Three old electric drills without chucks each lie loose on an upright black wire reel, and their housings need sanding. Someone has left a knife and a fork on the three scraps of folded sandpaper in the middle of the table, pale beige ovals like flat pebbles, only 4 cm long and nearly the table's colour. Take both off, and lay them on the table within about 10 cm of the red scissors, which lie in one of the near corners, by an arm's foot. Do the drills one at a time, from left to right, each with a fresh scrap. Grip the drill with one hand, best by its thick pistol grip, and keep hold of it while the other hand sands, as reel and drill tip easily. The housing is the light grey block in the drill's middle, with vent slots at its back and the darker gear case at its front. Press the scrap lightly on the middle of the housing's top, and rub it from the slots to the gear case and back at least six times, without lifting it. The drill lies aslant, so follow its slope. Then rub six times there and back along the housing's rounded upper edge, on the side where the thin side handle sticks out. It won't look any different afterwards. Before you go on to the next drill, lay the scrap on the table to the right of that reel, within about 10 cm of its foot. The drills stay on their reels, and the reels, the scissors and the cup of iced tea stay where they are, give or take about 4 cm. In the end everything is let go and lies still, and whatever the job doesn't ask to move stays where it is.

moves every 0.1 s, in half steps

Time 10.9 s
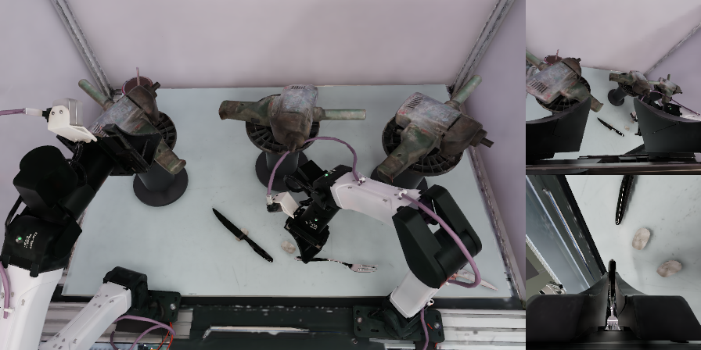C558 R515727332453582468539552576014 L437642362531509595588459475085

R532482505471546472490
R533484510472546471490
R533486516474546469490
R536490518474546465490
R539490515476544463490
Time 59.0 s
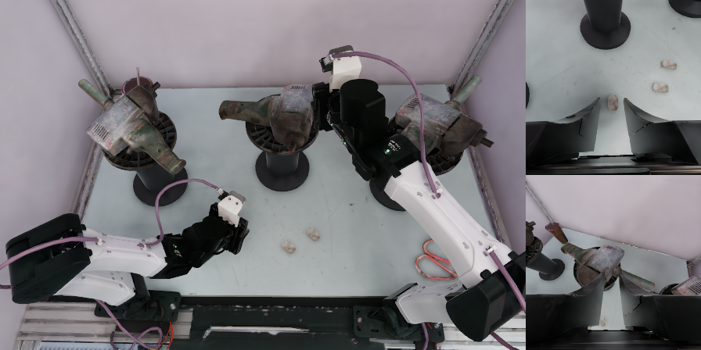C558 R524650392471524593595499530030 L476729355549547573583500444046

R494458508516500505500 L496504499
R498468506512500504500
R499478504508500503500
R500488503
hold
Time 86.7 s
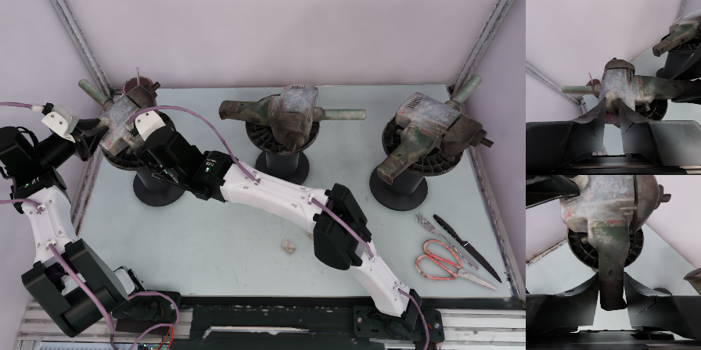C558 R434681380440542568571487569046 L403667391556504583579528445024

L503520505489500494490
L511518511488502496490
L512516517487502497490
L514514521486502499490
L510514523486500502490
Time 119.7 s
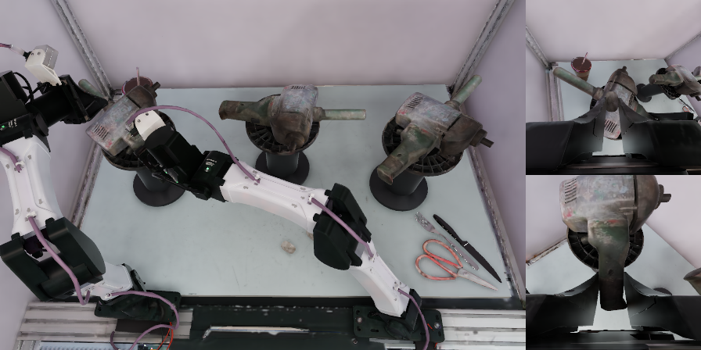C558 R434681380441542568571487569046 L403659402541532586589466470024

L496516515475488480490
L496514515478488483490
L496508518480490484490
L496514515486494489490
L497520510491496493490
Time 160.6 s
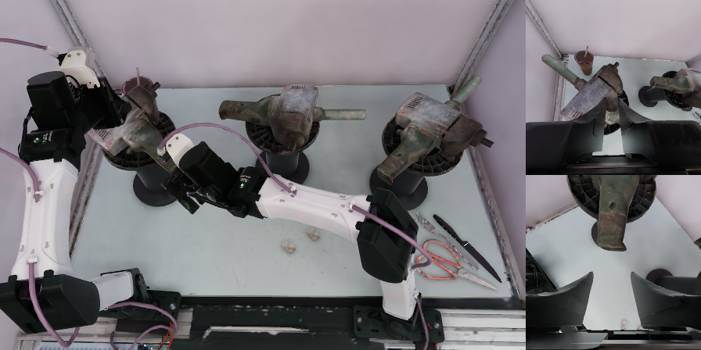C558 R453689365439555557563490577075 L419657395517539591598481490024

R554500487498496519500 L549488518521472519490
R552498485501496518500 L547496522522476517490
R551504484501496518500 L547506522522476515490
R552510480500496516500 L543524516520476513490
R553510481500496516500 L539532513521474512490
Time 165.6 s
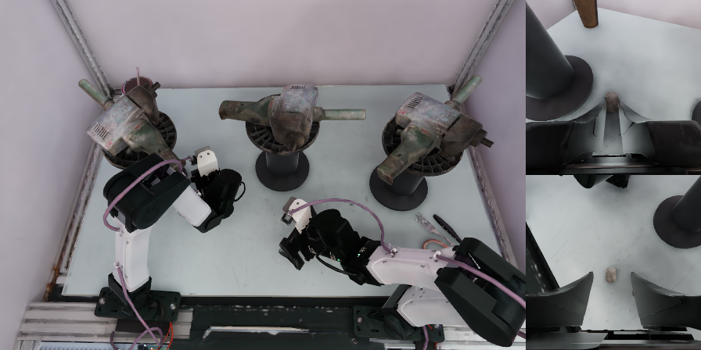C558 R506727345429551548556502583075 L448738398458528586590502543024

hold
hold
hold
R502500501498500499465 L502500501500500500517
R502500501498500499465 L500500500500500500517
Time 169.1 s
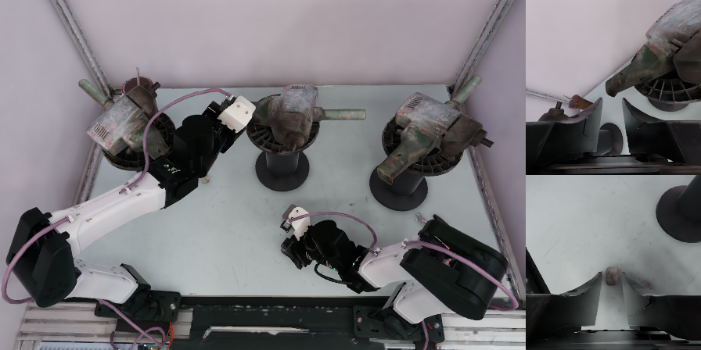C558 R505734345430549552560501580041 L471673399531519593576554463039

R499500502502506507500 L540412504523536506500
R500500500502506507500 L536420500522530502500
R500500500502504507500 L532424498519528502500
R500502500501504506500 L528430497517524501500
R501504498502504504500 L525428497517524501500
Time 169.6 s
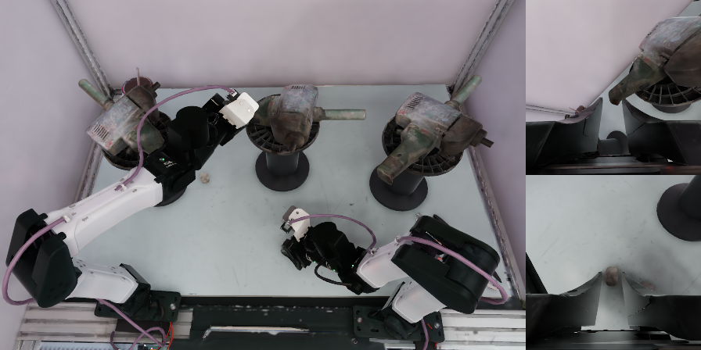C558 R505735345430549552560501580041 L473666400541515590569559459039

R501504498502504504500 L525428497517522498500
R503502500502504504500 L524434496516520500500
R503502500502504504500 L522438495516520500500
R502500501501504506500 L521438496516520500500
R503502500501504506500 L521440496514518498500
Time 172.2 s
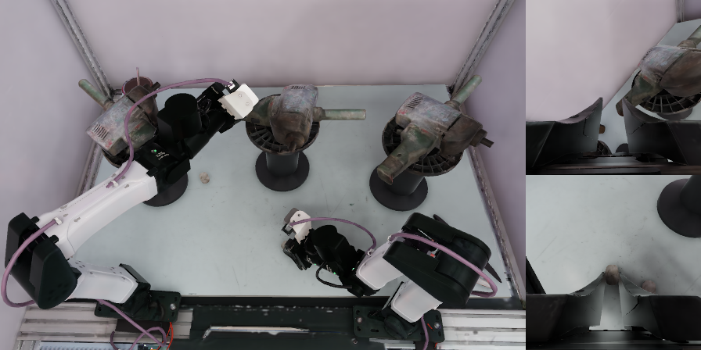C558 R506737345431548553562501579028 L477655401552508585563564456039

L500504500
hold
L500504500
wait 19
R500500500500500500473
R500500500500500500473
R500500500500500500477
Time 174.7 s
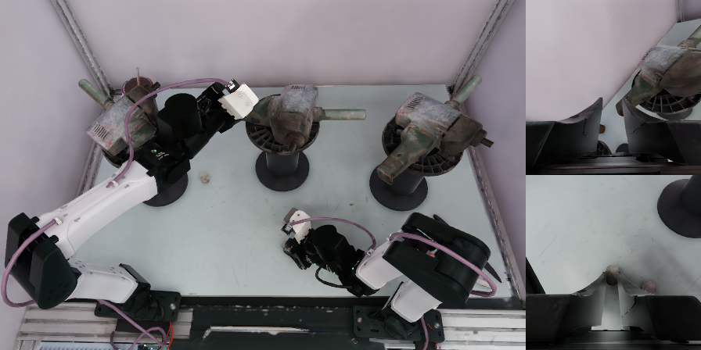C558 R505737345431548553561501579024 L477655401552508585563564456039

R500500500500500500477
R500500500500500500477
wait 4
R500490500497500498490 L489506489503504502536
R501480498494500495490 L479510478505508504536
R489468511488502493490 L464512472508510503525
R477460523486504492490 L458496469510514500500
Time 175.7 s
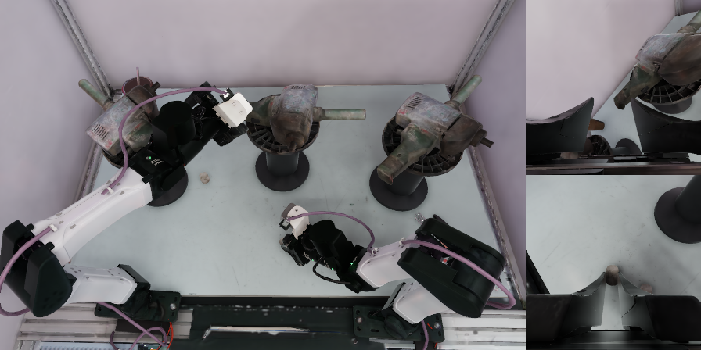C558 R503731347431548554562502579024 L473660398552510585562564454075

R468464534480506490490 L463486473511514499500
R470476532476508486490 L472484478510516497500
R475478531474508485490 L483488479508516499500
R476482530472508483490 L486496482506516499500
R479480529471510485490 L488498480504516501500
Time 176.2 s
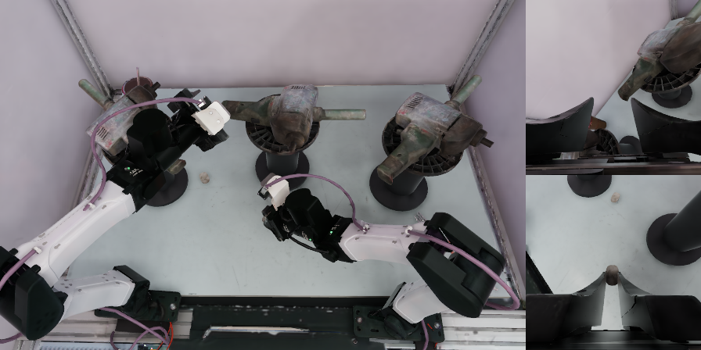C558 R493720357434553553566506575024 L465659395557507582561564453075

R479478529473510486490 L488498480504516501500
R479472527475510490490 L488500480504516501500
R479468527475510493490 L488504480505516504500
R482466526477512497490 L489508481503514505500
R481462528478514498490 L491508483502514507500
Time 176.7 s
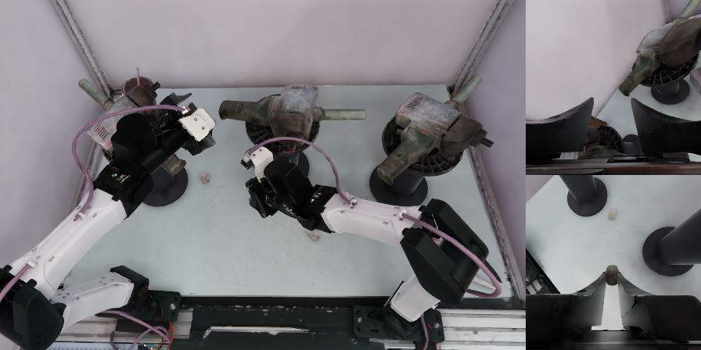C558 R485709366438558552570513570024 L461658392561505579559564451075

R481458528482516501490 L492508484504514508500
R478456528482516504490 L491510485505514509500
R482452532485518503490 L493514489506512512500
R487452536486520502490 L493514492506510512500
R495450542487522497490 L498512499507508513500
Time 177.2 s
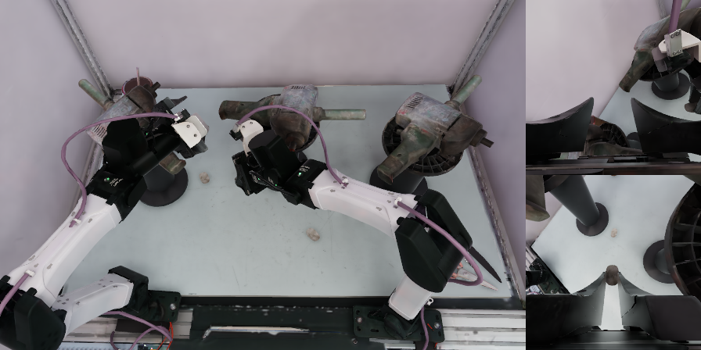C558 R478696374438558554575521563024 L458659391564505577554567450075

R501450544488522493490 L499512502509508515500
R510450546489522489490 L503512505509506517500
R518450545490522484490 L504512508509504517500
R529452541490522484490 L507514513509502517500
R535454540492524484490 L509518517509502517500
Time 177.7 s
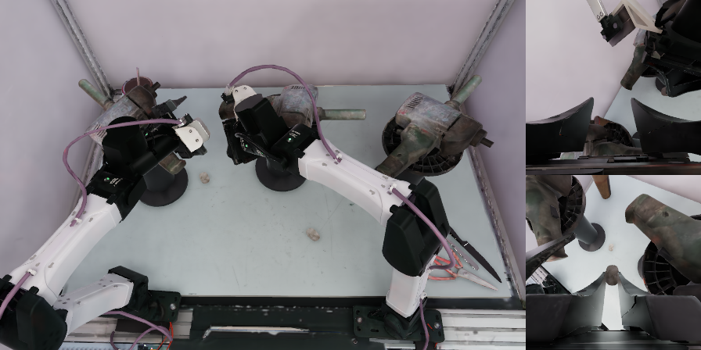C558 R475681385445558559581522554024 L457661392565507576548573452075

R543456536494524485490 L512520520509500517500
R546456536497522485490 L515516520512498517500
R550456537498522486490 L517512521513496516500
R556454539500524487490 L518508522515496517500
R560458540503524487490 L517508524515494517500
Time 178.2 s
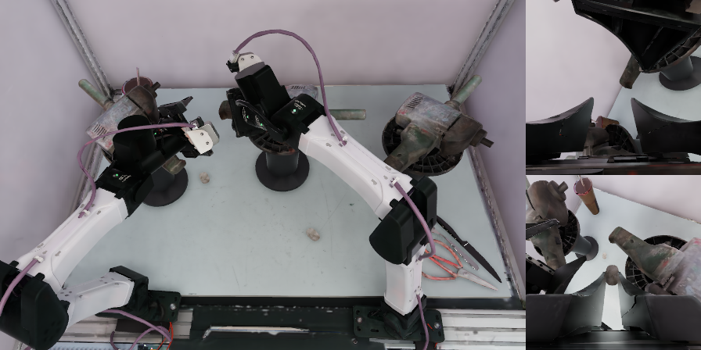C558 R480668393453558566587519545024 L459664395563510577542578455075

R566460539504526485490 L517508524515492517500
R571464539506528482490 L520508523516490518500
R576468542509528479490 L523510523516488518500
R583476543511530473490 L523512523516488518500
R591482543510532467490 L521516522516486518500
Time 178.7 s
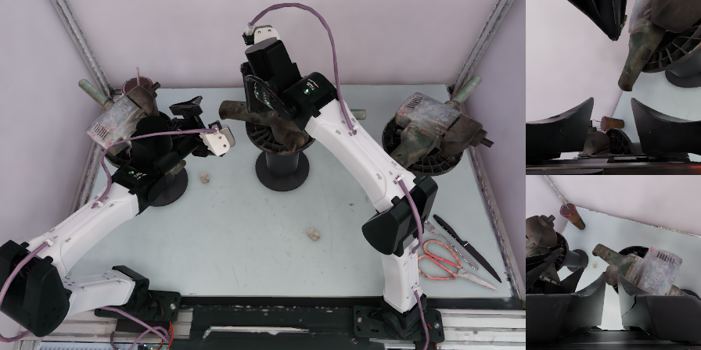C558 R491657402468554578594512531024 L463668399559513580535585461075

R598490544510532462490 L520516520518484519500
R600494541509532459490 L520514516521484519500
R581504526504524465490 L514506514519486515500
R577504522506524467490 L517508511519486518500
R566502519506522469490 L518508509521486519500
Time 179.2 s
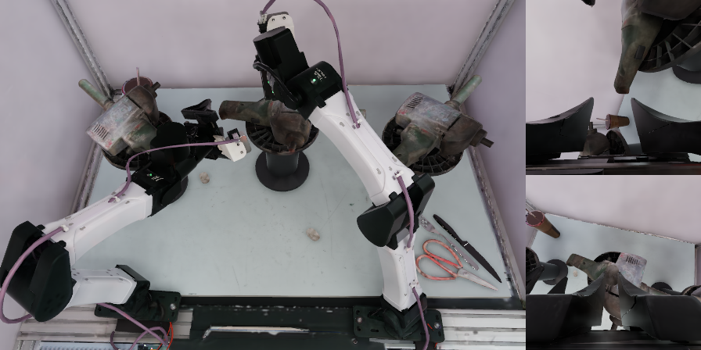C558 R503654409488552584599496516024 L467673400552513584527591469075

R561500520505520471490 L521510506521486519500
R549506516503516477490 L518518504518490519500
R538510510501510483490 L510514503516492518500
R529514502498508486490 L508508503516494515500
R524518501497506488490 L510506500513496513500
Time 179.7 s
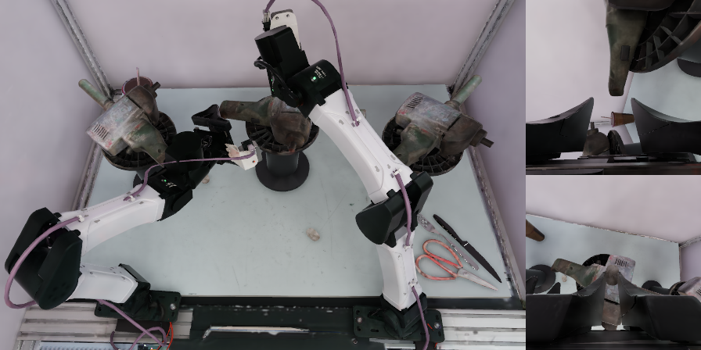C558 R508654411497551586599488510024 L469678401547514587517595476075

R523512500499506489490 L513506500511498511500
R523514500499504489490 L514508498510500510500
R523514500499504489490 L514510498510500510500
R521510499500504490490 L514512498508500509500
R522498497502504494490 L511506499508500506500
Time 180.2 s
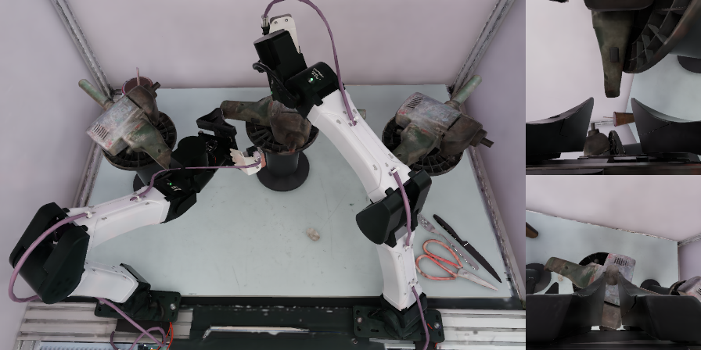C558 R508658412499553585598486510024 L470680400546514587512597478075

R521492496504504495490 L510500500506500505500
R521488496504504495490 L508494499506500502500
R522484495504504495490 L508494499506500502500
R521482493504504495490 L508494499
R521484493504504495490 L508494499
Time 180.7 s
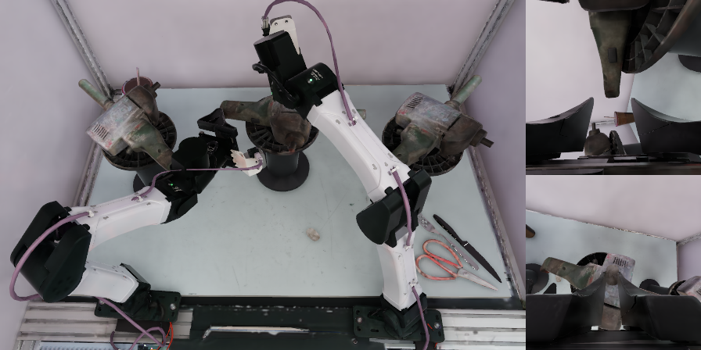C558 R509658412501553585598484509024 L471680400546514588510597480075

R515484494 L508496499
R509490495 L504498501
R503498500
R499504502
R497506500
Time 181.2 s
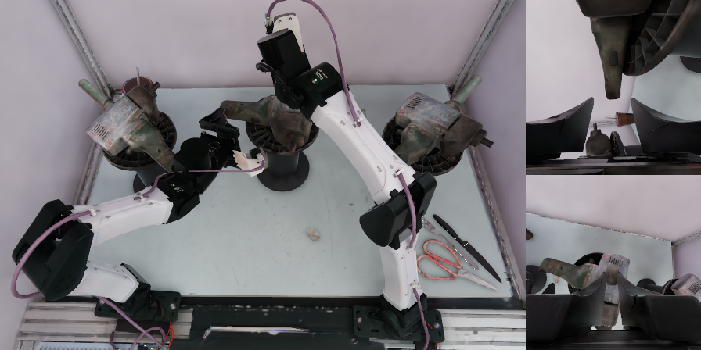C558 R511656411503551586598483507024 L471680400546512588510598481075

R497506500
R497506500
R497506500
R497506500
R497506500
R497506500
R497506500
R497506500
R497506500
R497506500
R499504502
R499502502
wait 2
R498512499 L505506517507508495500
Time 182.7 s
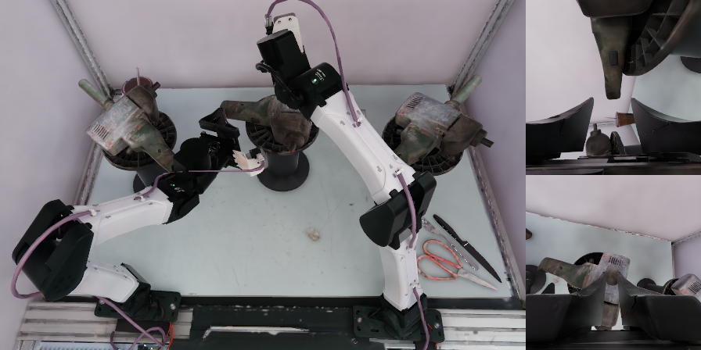C558 R511656411503551586598483507024 L471680400546512588510598481075

R501522496502498501490 L508510532513516493500
R501522496 L509510530513516493500
R503502492505498504490 L510502533511512496500
R501472496511498509490 L517480526512510494500
R502474491509498507490 L522472527512508494500
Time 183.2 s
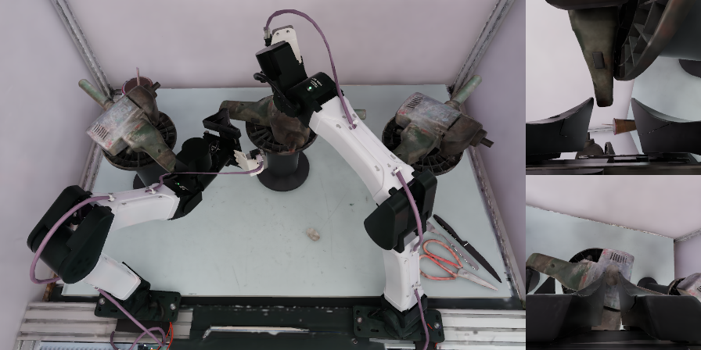C558 R511664411504554584598481508024 L473685405551511586510598482075

R502478491508498506490 L518468532509506495500
R501480493508498506490 L514464531509504495500
R502482494505498507490 L510462529509502495500
R503484492503498505490 L510468526509502495500
R503486492503498505490 L509472527508502496500
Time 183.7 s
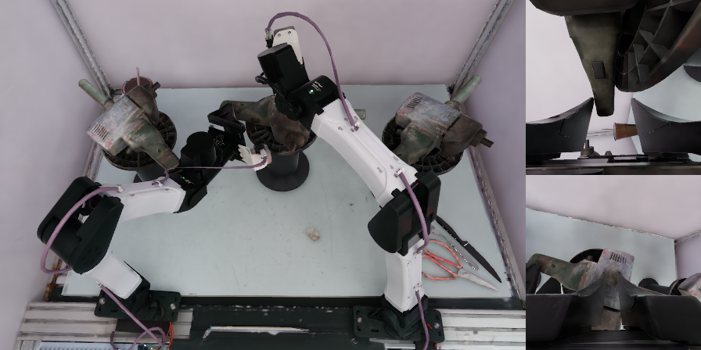C558 R512664411503552585598482508024 L476686409552510585510598482075

R502486491505498504490 L507472526508502496500
R502486491 L504468521508502496500
R502486491 L503468515508502496500
R503488492 L501468511508502496500
R503486492 L501470511508502496500
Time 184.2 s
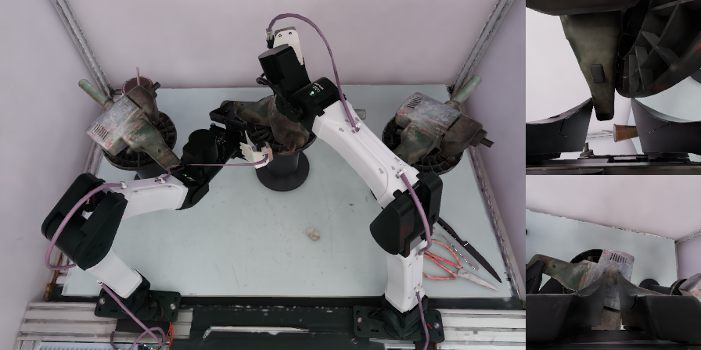C558 R512663411503551586598483507024 L476686410552510585510598482075

R503488492 L501470511508502496500
R502488494 L501470511508502496500
R501492496 L500474510508500496500
R500496497 L499484507
L500494503
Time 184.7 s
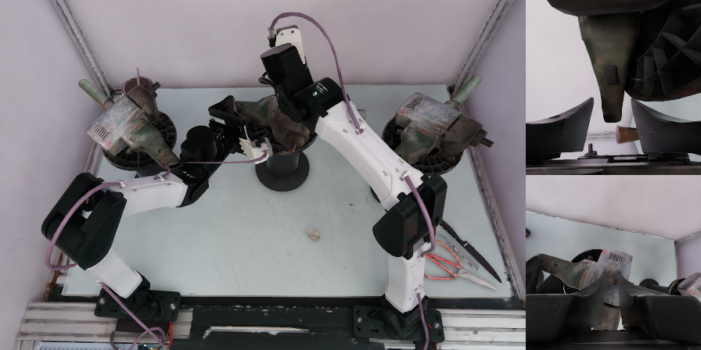C558 R512662410502550587598484508024 L477682412553506585512598486075

hold
hold
hold
hold
L500500500500500500460
L500500500500500500460
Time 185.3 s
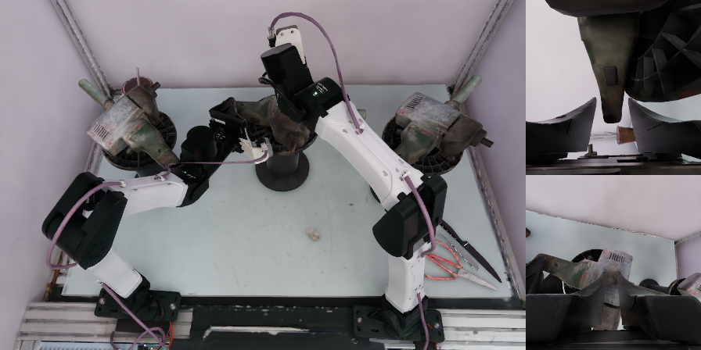C558 R512662410502550587598484508024 L477682412553506585512598486051

L500500500500500500460
L500500500500500500462
L500498500500500500462
L500498500500500500462
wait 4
R501508496
R501514493
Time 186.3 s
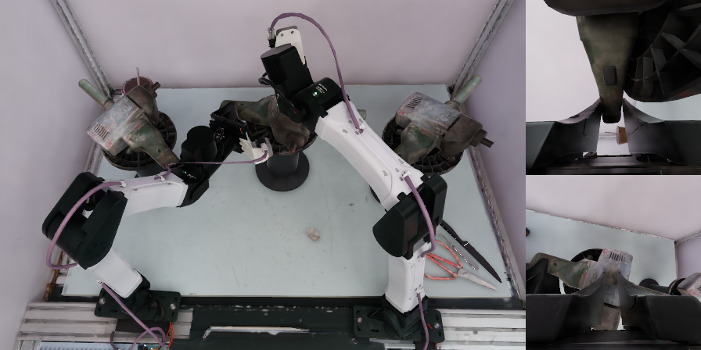C558 R512662410502551586598483508024 L477682412553506585512598486039

R501518488
R500516487
R500524484
R500528484
R501530493495502496490
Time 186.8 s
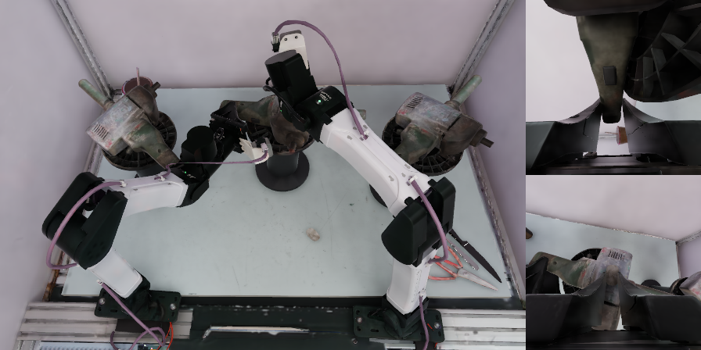C558 R513662408500547588599485507024 L477682412553506585512598486039

R502532504489502494490
R504534511488504493490
R505536519485504493490
R503538525485506493490
R505540529484506495490
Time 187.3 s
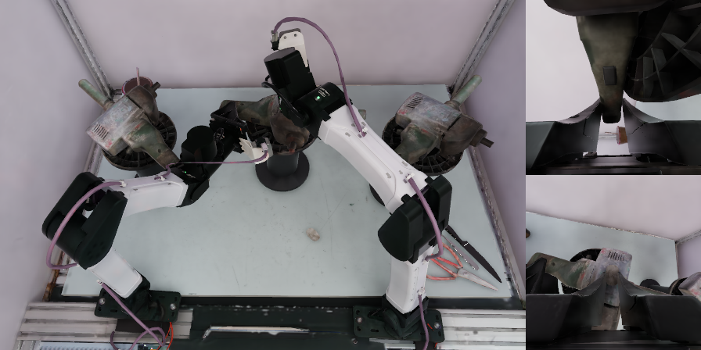C558 R513663409501549587599484507024 L477682412553506585512598486039

R505540529485506496490
R506540528485506496490
R506540528484506498490
R505540529484506498490
R505540529484506498490
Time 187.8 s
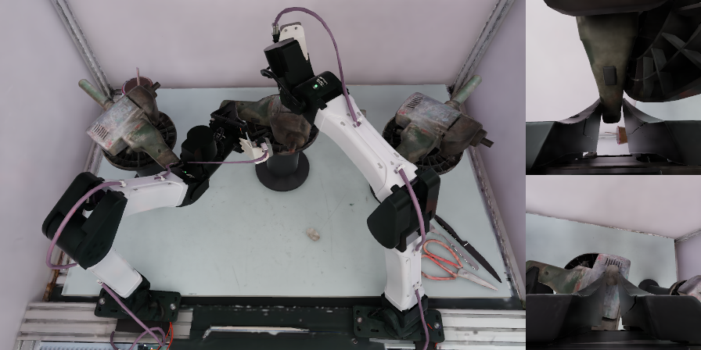C558 R515664415504553585598483505024 L477682412553506585512598486039

R505540527484506498490
R501536511488504499490
R498534496491502498490
R495530483494500501490
R496528476496500499490
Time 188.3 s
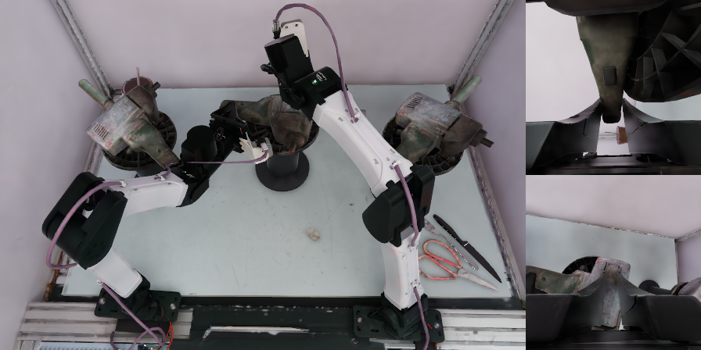C558 R515665417505553585599484504024 L477682412553506585512598486039

R497526472496500499490
R494526465495498496490
R494526462494498495490
R493526461494498495490
R491528463494498495490
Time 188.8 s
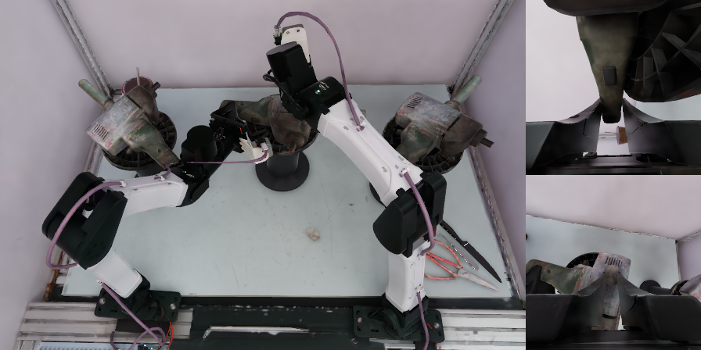C558 R514663413503550587599485505024 L477682412553506585512598486039

R492528465497498495490
R491528463497496495490
R491528463497496495490
R490528464494496495490
R490528467492498497490
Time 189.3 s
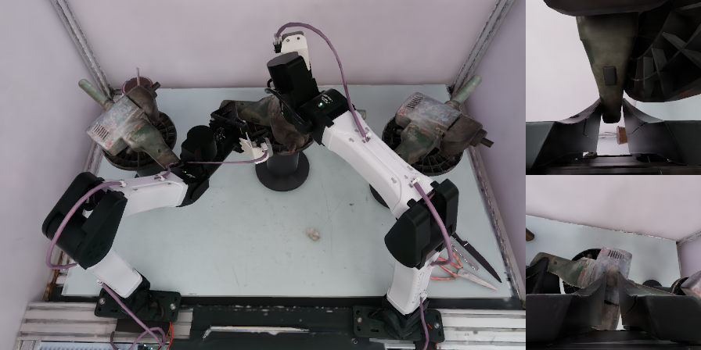C558 R513662408500546589599487507024 L477682412553506585512598486039

R490528467491498498490
R492528465491498498490
R490526464490498500490
R490526464490498503490
R489526463490498503490
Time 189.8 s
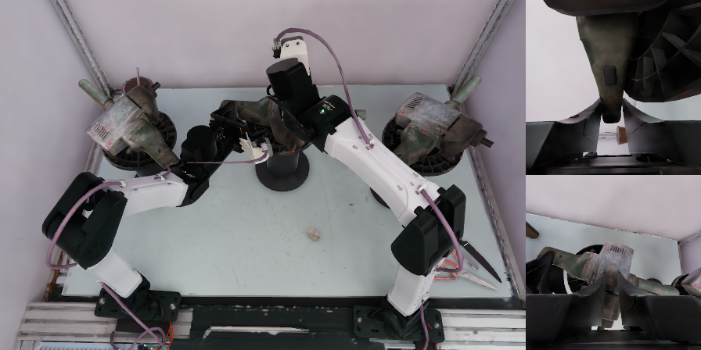C558 R512662404498545589599488508024 L477682412553506585511598486039

R489524463492496504490
R487524462492496504490
R486524463492496504490
R484524465491496505490
R484524469491496505490
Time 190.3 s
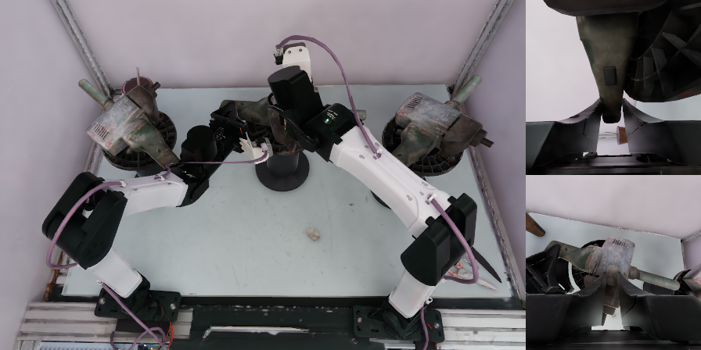C558 R512661399495545589599491510024 L477682412553506585511598486039

R487524484492498501490
R493526499491500498490
R494526511491502495490
R496528518492502494490
R499528524491502493490
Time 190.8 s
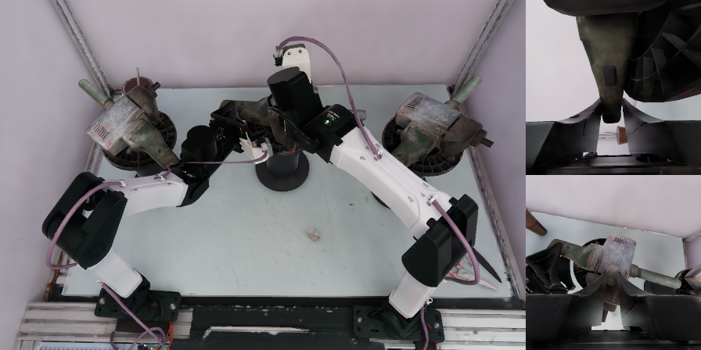C558 R511661398495546589599492510024 L477682412553506585511598486039

R498530529492502491490
R501530534490504490490
R503532535491504488490
R503532535490502487490
R504532534491502485490
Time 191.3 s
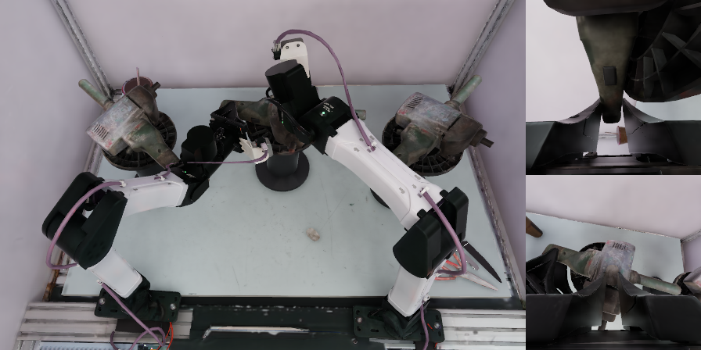C558 R512661402497547588599489509024 L477682412553506585511598486039

R504532534491502485490
R504532531491502488490
R504532531490504490490
R506534531489504491490
R507536533486504492490
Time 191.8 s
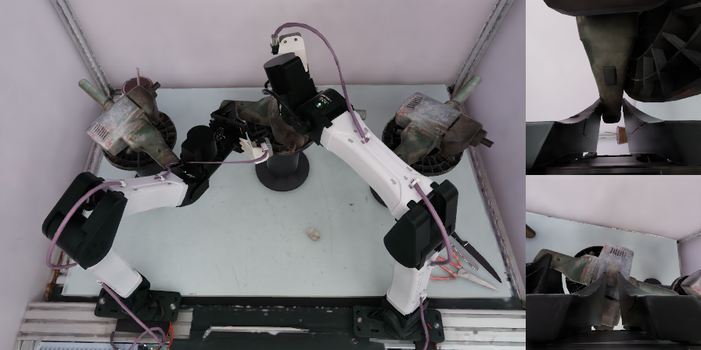C558 R512662407500548588599486507024 L477682412553506585512598486039

R508536532486504492490
R506536531486504492490
R505536529485504493490
R503538528485504493490
R505538529485504493490
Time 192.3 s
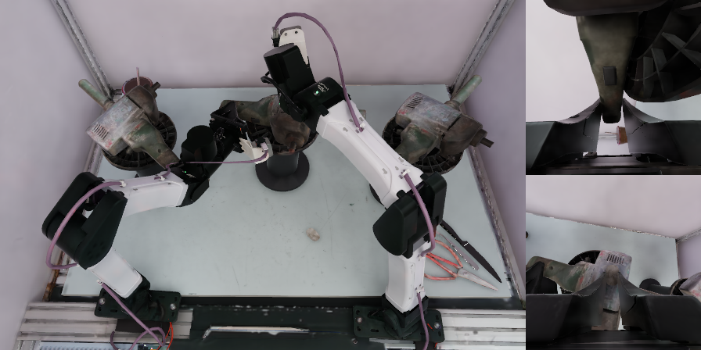C558 R514663412503551586599485505024 L477682412553506585512598486039

R505538529487504494490
R506538528485504496490
R508540529485504496490
R508540529484504495490
R504538521485504496490
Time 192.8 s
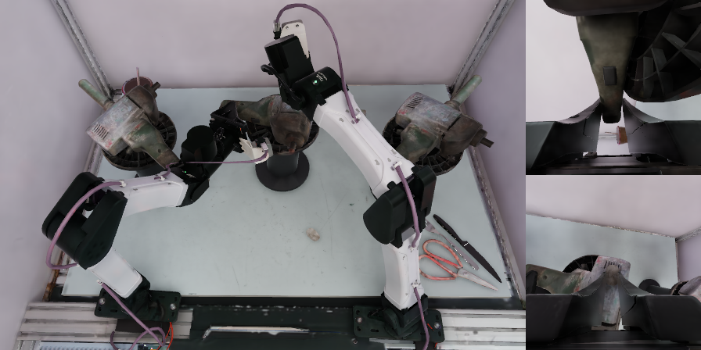C558 R515665417505554584599484504024 L477682412553506585512598486039

R499536504488502496490
R496532489492500497490
R495530481495498496490
R497528475497498498490
R496526469495498496490
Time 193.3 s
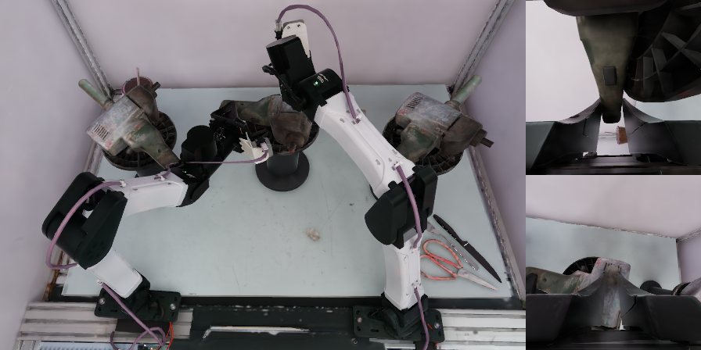C558 R515665417505552585599486504024 L477682412553506585512598486039

R493526464494496495490
R493526461493496492490
R491526463495496493490
R491526463495496493490
R493526464495496493490
